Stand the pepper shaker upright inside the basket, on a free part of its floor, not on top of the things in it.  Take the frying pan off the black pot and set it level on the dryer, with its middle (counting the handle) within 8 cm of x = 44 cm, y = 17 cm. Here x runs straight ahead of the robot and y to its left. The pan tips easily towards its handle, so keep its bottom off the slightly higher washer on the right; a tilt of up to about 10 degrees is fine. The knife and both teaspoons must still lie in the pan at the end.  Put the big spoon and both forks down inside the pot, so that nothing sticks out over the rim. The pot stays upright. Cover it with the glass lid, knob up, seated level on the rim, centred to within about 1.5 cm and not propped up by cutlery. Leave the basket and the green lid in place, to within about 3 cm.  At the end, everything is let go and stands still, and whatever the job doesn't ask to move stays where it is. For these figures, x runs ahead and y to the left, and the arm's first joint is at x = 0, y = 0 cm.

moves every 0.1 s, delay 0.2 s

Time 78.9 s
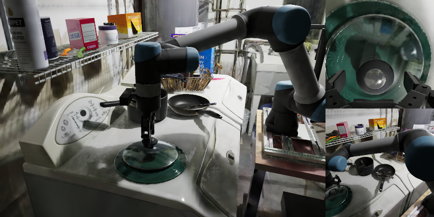C523 R488603427500600500510500599080

hold
R500499500500500500460
R499499500500500500460
R499499500500500500460
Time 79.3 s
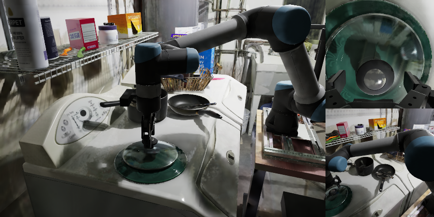C523 R488603427500600500510500599080

hold
R499499500500500500460
R499499500500500500460
R500499500500500500460
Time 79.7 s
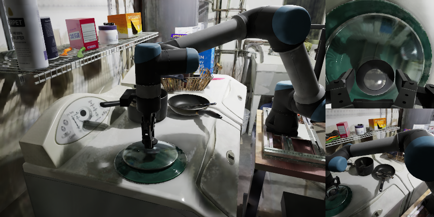C523 R488603427500600500510500599051

R500499500500500500460
R498488505500500500460
R494459518
R491421535501500500490
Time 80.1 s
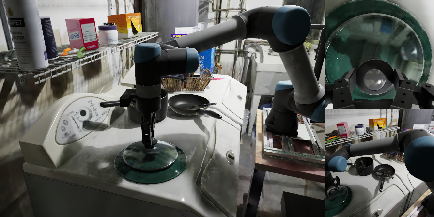C523 R488603427500600500510500599051

R492387551
R495400545
R500395548501501502490
R504412541
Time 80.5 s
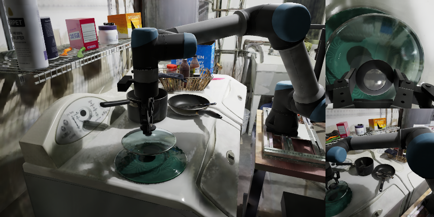C523 R486586435501600501510499599051

R504435531
R503456521
R502473512
R501484507
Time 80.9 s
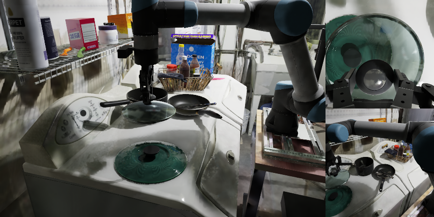C523 R487567443500600501511499599051

R500489504
R500492503
R500493502
R500495502
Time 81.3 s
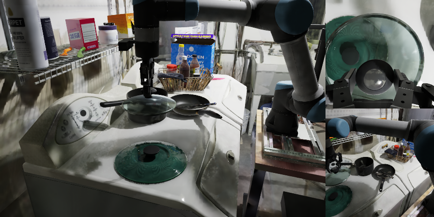C523 R487565444500600501511499599051

R500497501
hold
hold
R500502499
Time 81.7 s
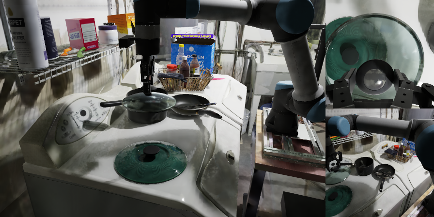C523 R487563445499600501511499599051

R500502499
R500502499
R500502499
R500502499
R500502499
R500502499
R493505520
R481511572501499500490
R472520639502499501490
R475517630
R483513604
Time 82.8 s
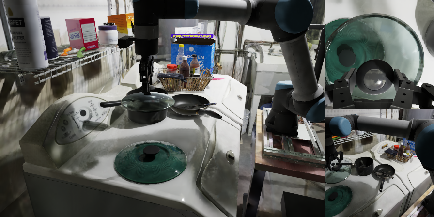C523 R484565454499600502511498599051

R490517631503500501490
R495512600
R502517630
R504513600
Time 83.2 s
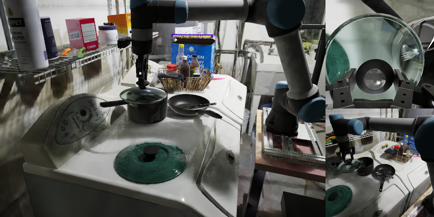C523 R479569484498600503510497599051

R508512593
R507508564
R506504542
R504502524
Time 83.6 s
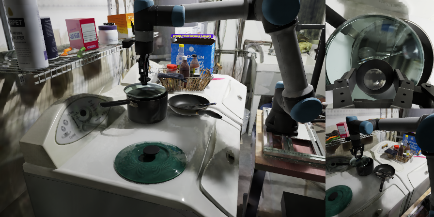C523 R480573508498600504510496599051

R503500512
R502499506
R501499503
R501498502
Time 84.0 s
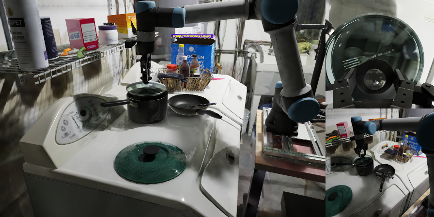C523 R481574514498600505510496599051

hold
hold
hold
hold
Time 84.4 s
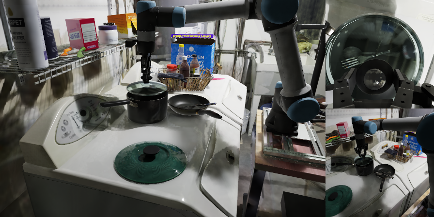C523 R481573515498600505510496599051

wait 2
R500507500
R500519500
R500526500
R500523500
R500518500
R500512500
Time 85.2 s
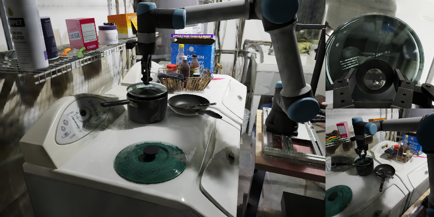C523 R481577515498600505510496599051

R499508500
R499506500
R499505500
R499503500
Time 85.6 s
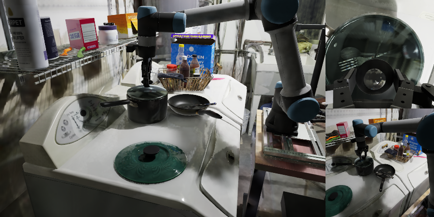C523 R481579515498600505510496599051

hold
hold
hold
R500499500501500500534
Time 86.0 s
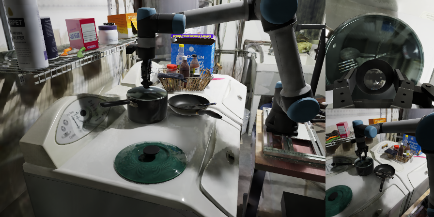C523 R481580515498600505510496599051

R500498500501500500534
R500498500501500500534
R500498500501500500534
R500498500500500500534
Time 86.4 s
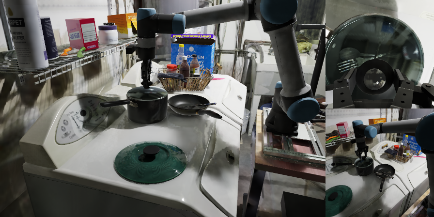C523 R481580515498600505510495599051

R500498499500500500519
hold
hold
hold
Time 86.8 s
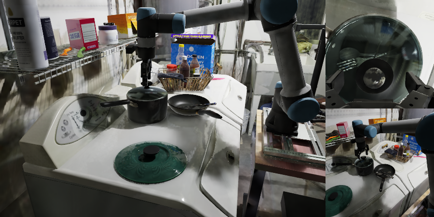C523 R481579515498600506510495599085

hold
R499484500
R499453500
R500438500
R501444500
R501459500
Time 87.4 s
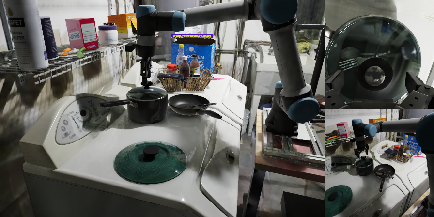C523 R481572515499600505510495599085

R502475500
R501486500
R501492500
R501495500
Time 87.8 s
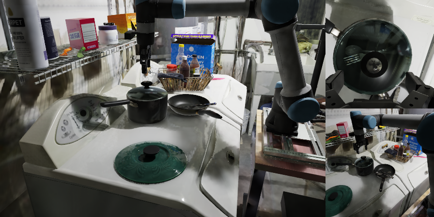C523 R481565515499600505510495599085

R501497500
hold
hold
hold
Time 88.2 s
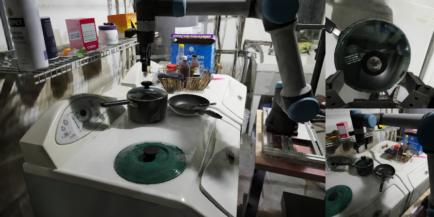C523 R481563514498600505510495599085

hold
hold
hold
hold
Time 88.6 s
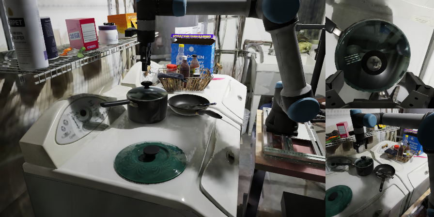C523 R481563514498600505510495599085

hold
hold
hold
hold
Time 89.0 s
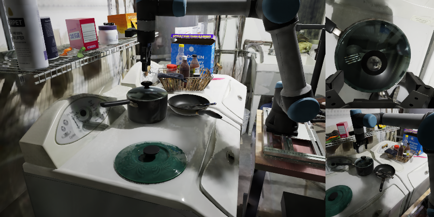C523 R481563514498600505510495599085

hold
hold
hold
hold
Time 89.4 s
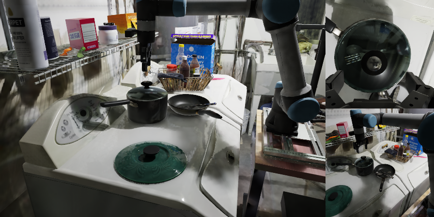C523 R481563514498600505510495599085

hold
hold
hold
hold
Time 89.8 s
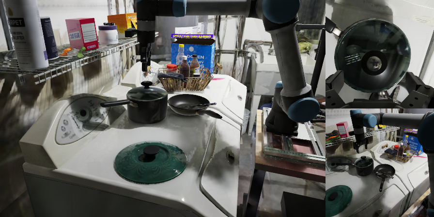C523 R481563514498600505510495599085

done
